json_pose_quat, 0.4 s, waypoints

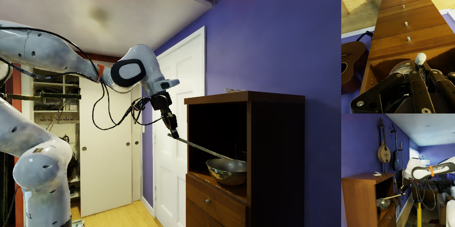R 408 -62 443, 39 -5 -92, 17 98 2, 9. Camera 114 -625 533, 44 90 -1, 90 -44 0
{"arm": {"position": [0.408, -0.062, 0.443], "rotation": [0.201, 0.087, 0.976, -0.010], "gripper": 0.009}}

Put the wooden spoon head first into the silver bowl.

{"arm": {"position": [0.460, -0.060, 0.402], "rotation": [0.200, 0.051, 0.978, -0.011], "gripper": 0.000}}
